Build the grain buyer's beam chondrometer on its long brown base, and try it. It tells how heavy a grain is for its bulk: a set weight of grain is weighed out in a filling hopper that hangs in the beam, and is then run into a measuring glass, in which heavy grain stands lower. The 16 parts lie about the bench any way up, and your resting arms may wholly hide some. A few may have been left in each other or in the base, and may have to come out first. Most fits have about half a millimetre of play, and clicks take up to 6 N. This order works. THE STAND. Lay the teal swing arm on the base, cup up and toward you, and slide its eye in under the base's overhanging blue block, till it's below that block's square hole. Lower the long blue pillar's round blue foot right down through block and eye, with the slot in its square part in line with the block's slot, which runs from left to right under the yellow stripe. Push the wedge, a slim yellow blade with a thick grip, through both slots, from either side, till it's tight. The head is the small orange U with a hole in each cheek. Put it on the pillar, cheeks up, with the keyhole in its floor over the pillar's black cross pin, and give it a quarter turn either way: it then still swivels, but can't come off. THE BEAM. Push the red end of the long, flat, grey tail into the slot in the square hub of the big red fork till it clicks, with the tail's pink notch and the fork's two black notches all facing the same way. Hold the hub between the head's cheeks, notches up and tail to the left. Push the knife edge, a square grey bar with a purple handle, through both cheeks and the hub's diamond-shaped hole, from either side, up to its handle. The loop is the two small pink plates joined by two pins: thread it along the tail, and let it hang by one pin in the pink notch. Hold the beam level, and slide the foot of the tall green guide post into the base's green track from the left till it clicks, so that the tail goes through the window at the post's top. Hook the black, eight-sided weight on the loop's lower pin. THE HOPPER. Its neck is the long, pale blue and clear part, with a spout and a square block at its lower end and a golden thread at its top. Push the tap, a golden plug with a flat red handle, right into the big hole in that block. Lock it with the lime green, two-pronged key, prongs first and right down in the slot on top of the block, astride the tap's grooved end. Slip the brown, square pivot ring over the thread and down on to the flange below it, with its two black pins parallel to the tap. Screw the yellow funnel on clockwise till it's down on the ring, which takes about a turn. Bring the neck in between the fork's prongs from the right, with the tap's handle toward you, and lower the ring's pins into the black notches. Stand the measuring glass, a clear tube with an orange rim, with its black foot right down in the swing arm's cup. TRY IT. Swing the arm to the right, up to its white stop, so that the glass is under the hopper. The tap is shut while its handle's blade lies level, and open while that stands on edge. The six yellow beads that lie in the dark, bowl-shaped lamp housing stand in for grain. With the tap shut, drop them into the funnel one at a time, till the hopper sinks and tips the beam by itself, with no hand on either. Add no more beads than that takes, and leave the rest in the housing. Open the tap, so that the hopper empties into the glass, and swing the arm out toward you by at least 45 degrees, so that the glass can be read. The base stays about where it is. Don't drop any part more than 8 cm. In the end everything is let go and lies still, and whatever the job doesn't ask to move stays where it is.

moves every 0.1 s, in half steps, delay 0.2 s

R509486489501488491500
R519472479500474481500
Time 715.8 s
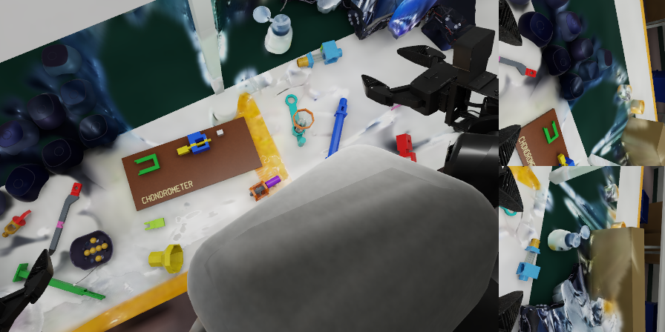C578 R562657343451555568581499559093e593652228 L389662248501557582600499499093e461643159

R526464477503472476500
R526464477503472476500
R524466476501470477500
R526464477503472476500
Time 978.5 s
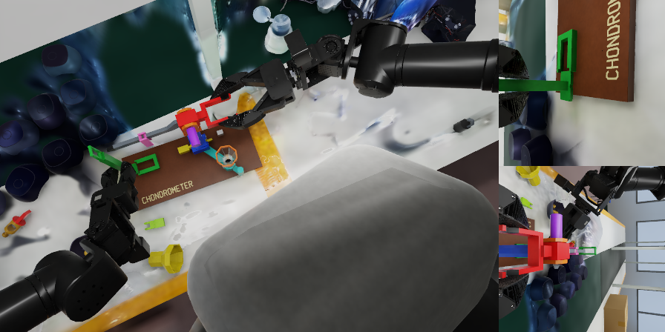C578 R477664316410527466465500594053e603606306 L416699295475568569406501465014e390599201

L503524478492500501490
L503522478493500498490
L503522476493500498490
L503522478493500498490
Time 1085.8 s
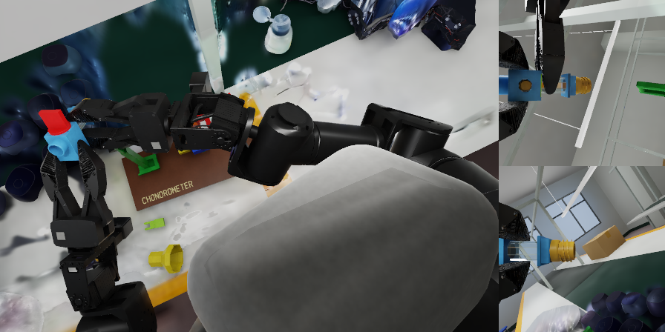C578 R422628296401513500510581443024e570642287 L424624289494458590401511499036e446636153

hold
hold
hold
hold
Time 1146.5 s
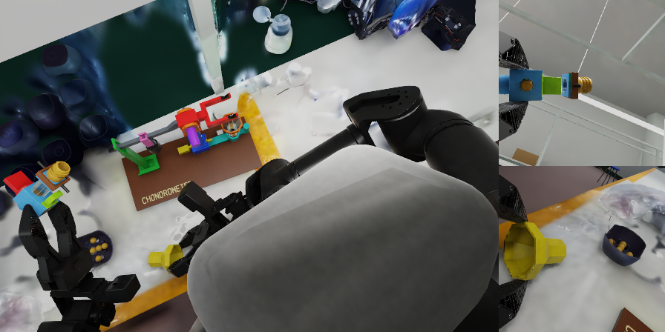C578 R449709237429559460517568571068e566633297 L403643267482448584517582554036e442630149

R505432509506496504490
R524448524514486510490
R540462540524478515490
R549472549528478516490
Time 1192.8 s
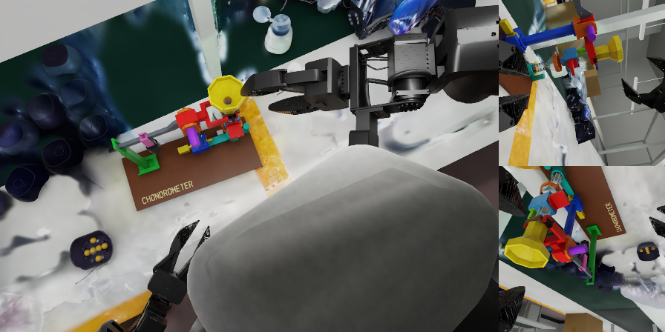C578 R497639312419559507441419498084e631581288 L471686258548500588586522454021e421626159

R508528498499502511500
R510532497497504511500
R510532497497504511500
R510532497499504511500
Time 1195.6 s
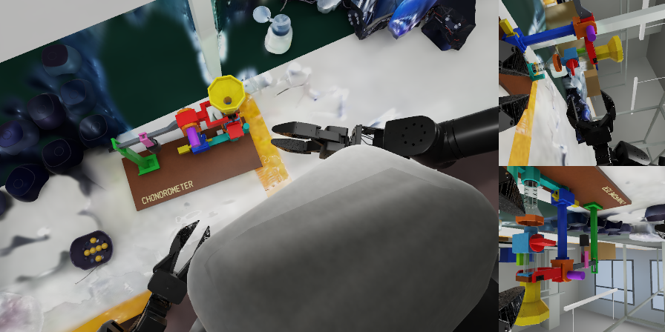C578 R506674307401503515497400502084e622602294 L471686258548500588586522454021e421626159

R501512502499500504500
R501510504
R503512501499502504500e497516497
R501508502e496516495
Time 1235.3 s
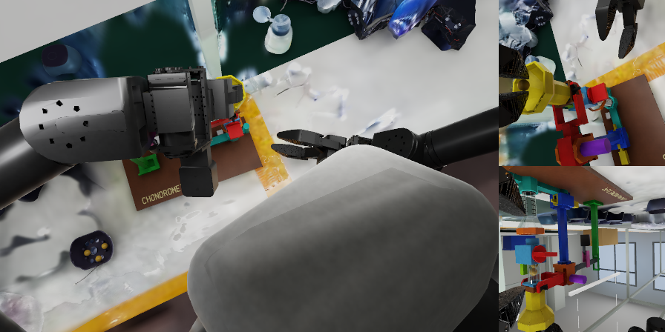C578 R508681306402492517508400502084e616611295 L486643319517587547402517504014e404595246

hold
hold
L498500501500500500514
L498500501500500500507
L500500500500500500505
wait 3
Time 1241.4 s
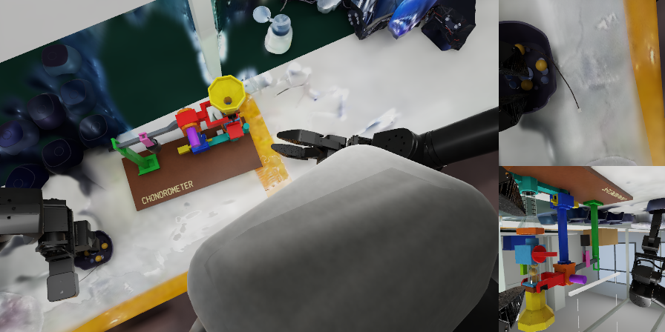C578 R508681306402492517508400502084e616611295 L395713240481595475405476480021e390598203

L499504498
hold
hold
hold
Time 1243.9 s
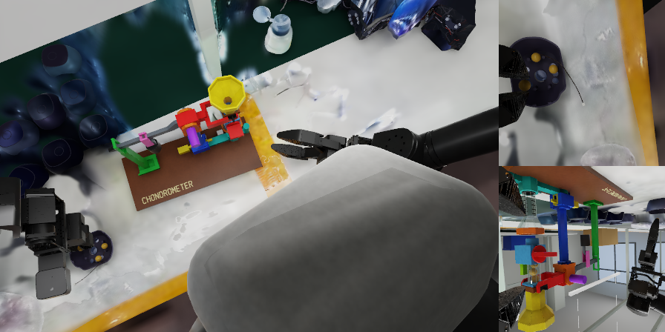C578 R508681306402492517508400502084e616611295 L398699244482595475405476480014e390594202

L674314717559532475490e499478555
L613370632539524485490e499486536
L624344605540528487490e501480537
L678282592551542482490e503468549
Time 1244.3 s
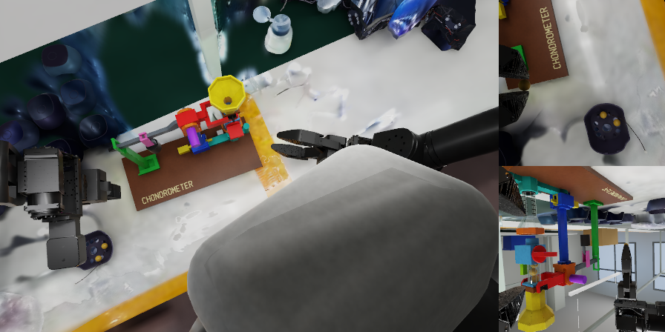C578 R508681306402492517508400502084e616611295 L423675275494600505401495489014e389591208

L628336566541532489490e503474537
L607356520534532495490e503474530
L631338490537540497490e505466536
L624346475540540500490e507464534
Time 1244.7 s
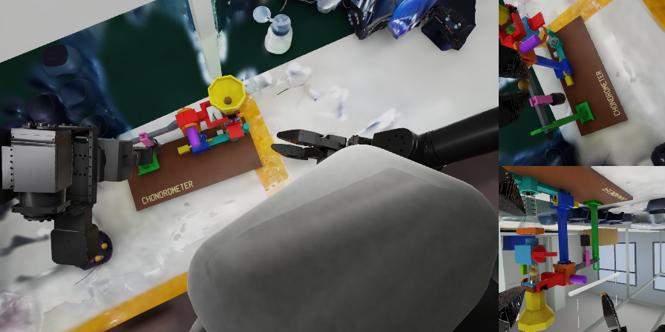C578 R508681306402492517508400502084e616611295 L447645289506595529400504509014e390587215

L570412476526526502490e504478518
L526466490511510501490e502490506
L504492499
hold
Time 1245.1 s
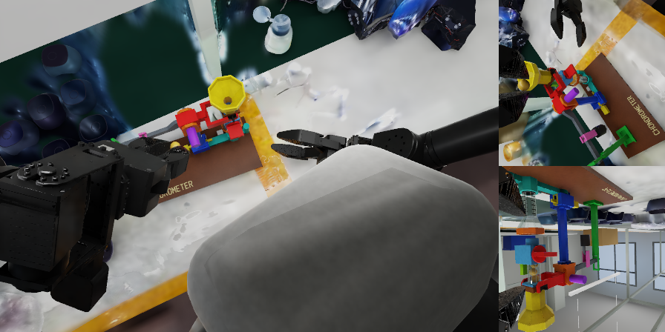C578 R508681306402492517508400502084e616611295 L469619285517587546406501533014e391582221

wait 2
L506502511e503502510
L515514539501500497490e509512535
L527532578e521526565
L540556599499500496490e534538588
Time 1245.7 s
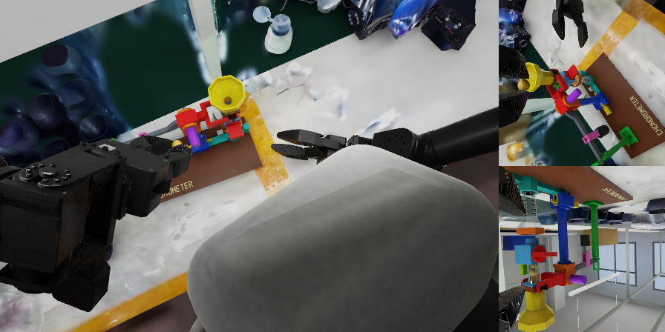C578 R508681306402492517508400502084e616611295 L470619287517586547406500533014e392582223

L552576605e547546594
L559588599e555550592
L560590584494502502490e558548582
L553578561495502504490e554540565
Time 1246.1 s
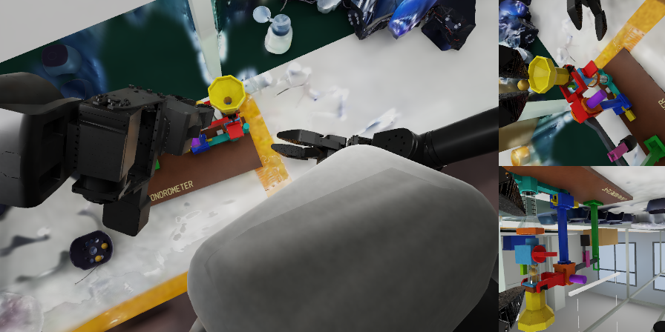C578 R508681306402492517508400502084e616611295 L477630308518585549406501533014e398589238

L536552535e535526537
L516524512e515512514
L505506503
hold
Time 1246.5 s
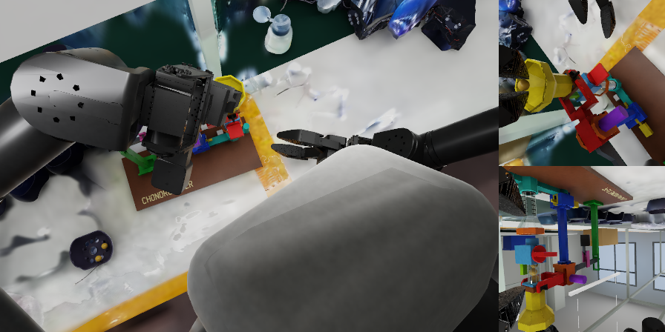C578 R508681306402492517508400502084e616611295 L486643319517587547406500534014e407596250

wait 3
L500502500500500500514
L500502500500500500507
L500500500500500500505
hold
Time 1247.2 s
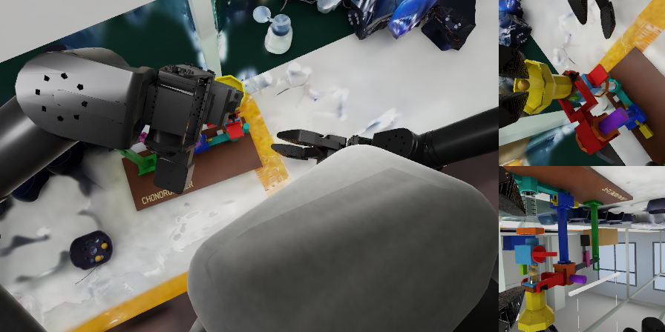C578 R508681306402492517508400502084e616611295 L486643319517587547406500534015e407596250

hold
hold
hold
hold
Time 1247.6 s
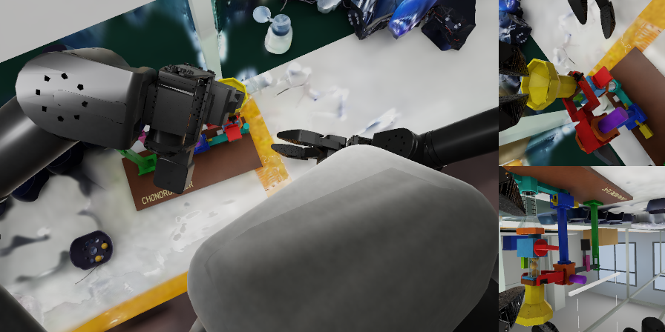C578 R508681306402492517508400502084e616611295 L486643319517587547406500534021e407596250

hold
hold
hold
hold
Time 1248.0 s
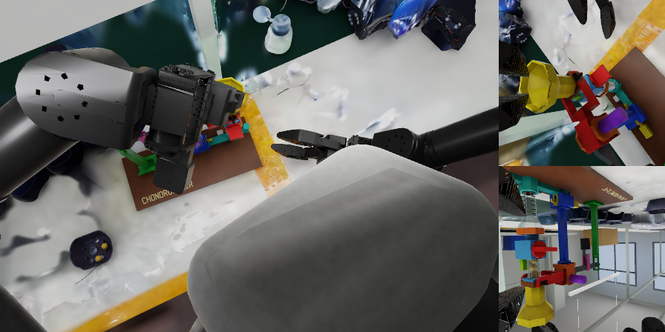C578 R508681306402492517508400502084e616611295 L486643319517587547406500534021e407596250

hold
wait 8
L491496497e493498492
L464486484499500498500e474492471
L433472467501500496500e451482440
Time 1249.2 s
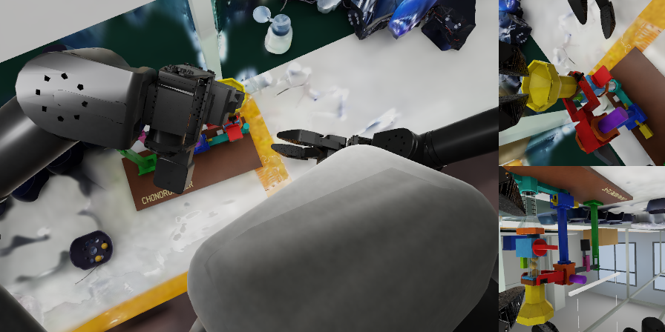C578 R508681306402492517508400502084e616611295 L486643319517587547406500534021e406596249

L407458452e438474413
L395452435e437468394
L398452423e443464380
L406456417e454464376
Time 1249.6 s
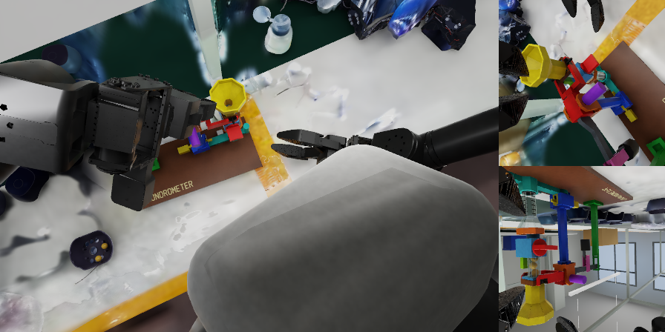C578 R508681306402492517508400502084e616611295 L472637310519587546406502534021e398592237

L419464419503498503500e467468384
L440472431502498506500e481474407
L465484455e492484444
L486494483e497494476
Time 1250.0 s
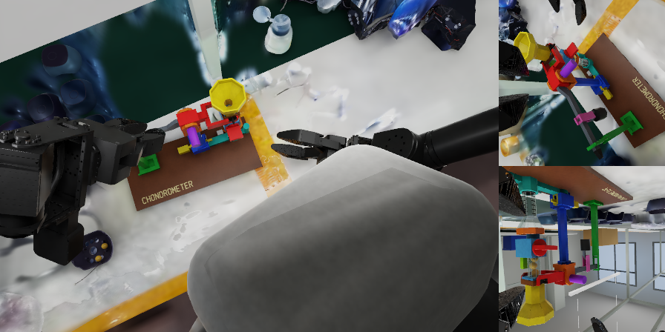C578 R508681306402492517508400502084e616611295 L456630296519586547406502534021e390586216

L496500495
hold
hold
hold
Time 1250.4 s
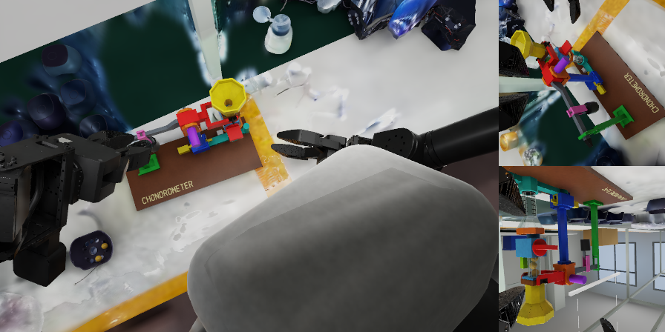C578 R508681306402492517508400502084e616611295 L452628290517587547406500534021e389584209

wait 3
R488502502500500500460
R478502503501502502460
R472500505499502503460
R473502502498500501465
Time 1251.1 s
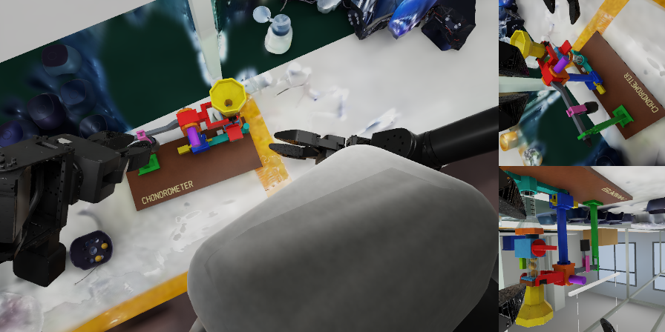C578 R506681306402492517508400502069e615612296 L452628290517587547406500534021e389584209

R472502505500500500478
R472502505501502502488
R472502505
R474502504
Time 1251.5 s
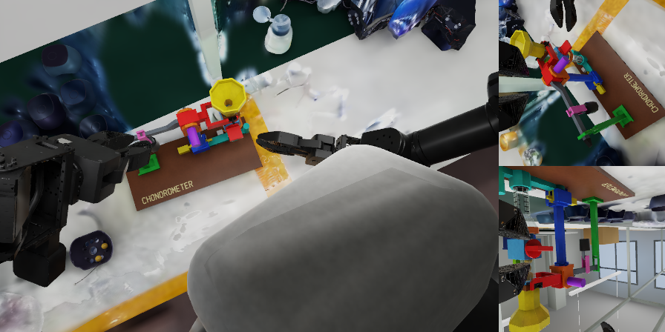C578 R501681307402492518509400502028e612614297 L452628290517587547406500534021e389584209

R473502507
R472500505
R474500504
R477498505
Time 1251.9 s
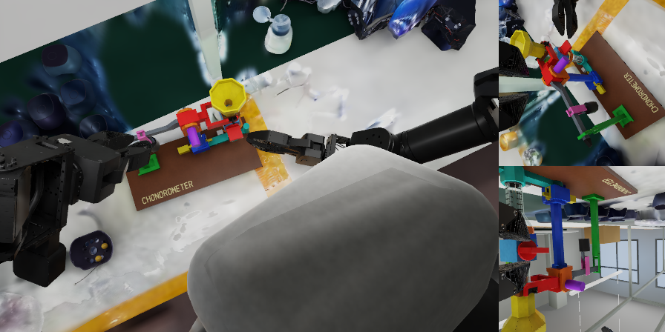C578 R495681308402491518510401502025e608616298 L452628290517587547406500534021e389584209

R481498506
R489500506
R491500505
R490500503
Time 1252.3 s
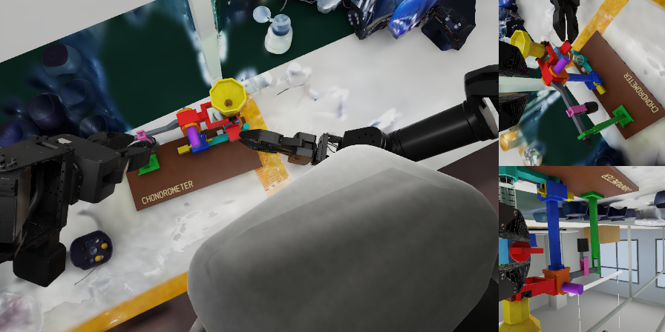C578 R491681308402491518510401503025e605617299 L452628290517587547406500534021e389584209

R489498504
R489498504
R489498506
R491498505
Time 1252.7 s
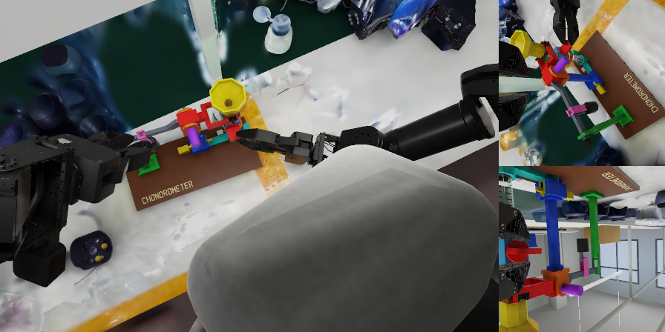C578 R489681309402491518510401503025e604617299 L452628290517587547406500534021e389584209

R495500504
hold
hold
hold
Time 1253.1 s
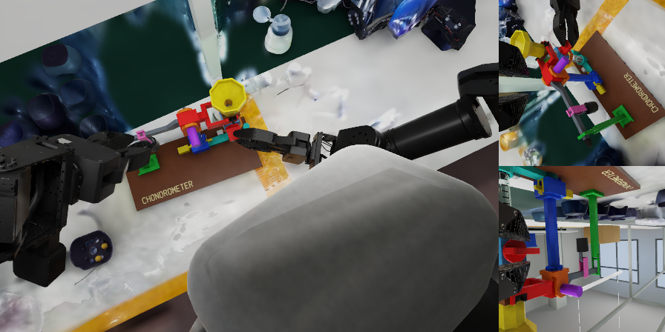C578 R487681309402491518510401503025e603618300 L452628290517587547406500534021e389584209

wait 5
R500500500500500500476
R500500500500500500476
R500500500500500500484
R500500500498500501493
R500500500498500501493
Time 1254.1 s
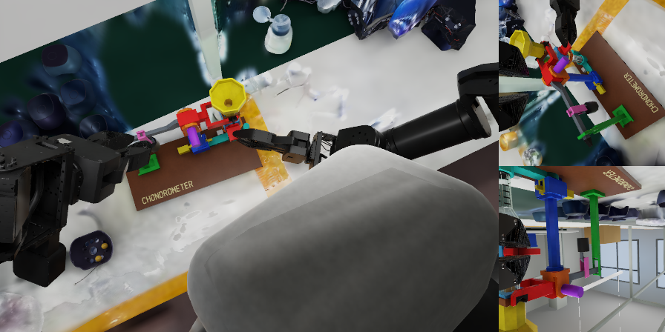C578 R487681309402491518510401502008e603618300 L452628290517587547406500534021e389584209

R500498500500500500493
hold
hold
hold
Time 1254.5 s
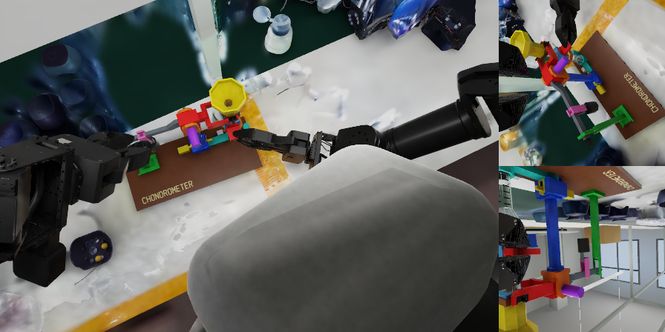C578 R487681309402491519510401503008e603618300 L452628290517587547406500534021e389584209

hold
hold
R500500500506500486493
R500500500512500471493
R502496499511500467493
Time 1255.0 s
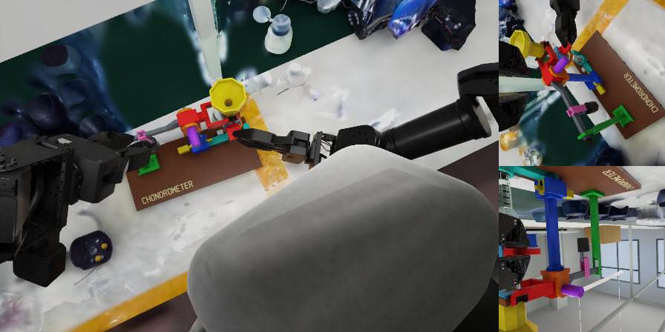C578 R487681309402493519507400502008e604617300 L452628290517587547406500534021e389584209

R502494499511500467493
R502494499512500467493
R501494497512500467493
R499494498511500467493
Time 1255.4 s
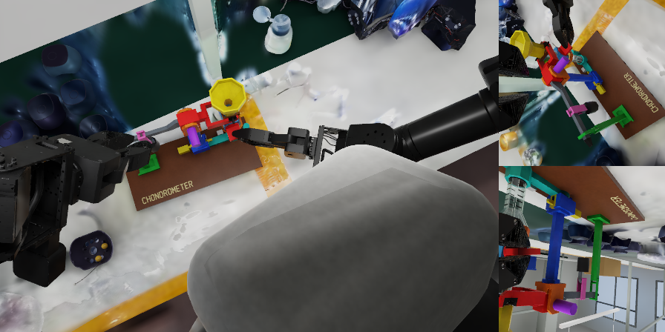C578 R487682310403516519483402493008e609609301 L452628290517587547406500534021e389584209

R499492498511500469493
R499492498513498469493
R499494498512498467493
R497494499512500467493
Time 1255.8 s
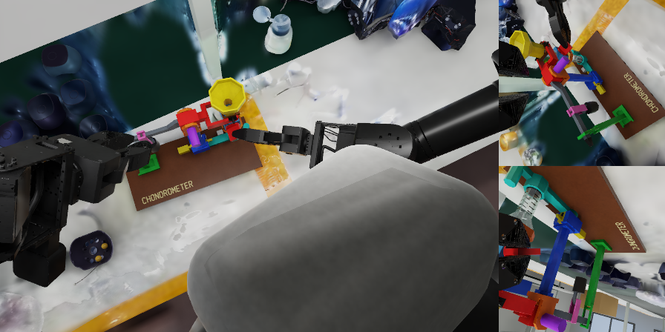C578 R487682310409536521461409486008e611602303 L452628290517587547406500534021e389584209

R494494496511500469493
R494494496511498469493
R497496497512498467493
R495494497513498469493
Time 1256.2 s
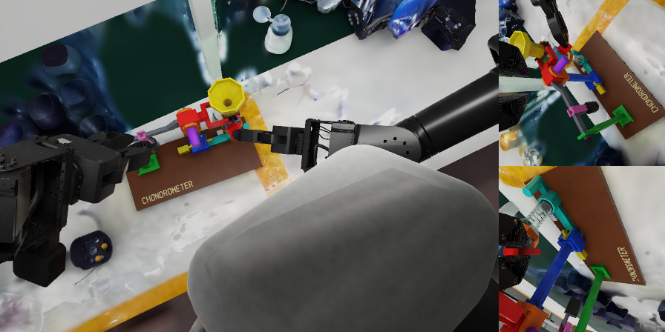C578 R488682310423558526437426478008e607597307 L452628290517587547406500534021e389584209

R494494496513498469493
R495496497512498467493
R492494496511498467493
R491494499513498469493
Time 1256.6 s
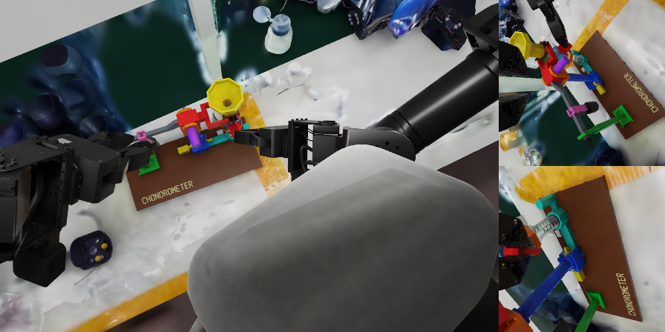C578 R489682310440573532420447472008e596592312 L452628290517587547406500534021e389584209

R491494499513498469493
R496498499512498467493
R494496502512498467493
R494496500512498467493
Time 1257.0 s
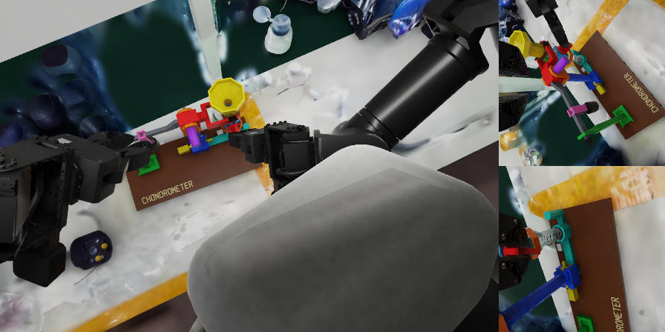C578 R489682309457582538411468469008e583588317 L452628290517587547406500534021e389584209

R492496501512498467493
R494498500507498483493
R492498501
hold
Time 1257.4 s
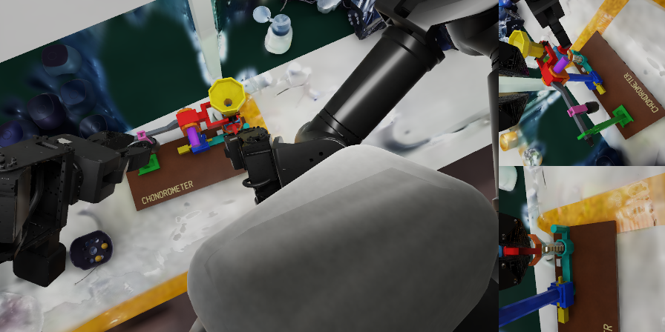C578 R488681310479587546406495466008e565584318 L452628290517587547406500534021e389584209

hold
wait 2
R502502499499500498525
R502502499500500500525
R500500500500500500521
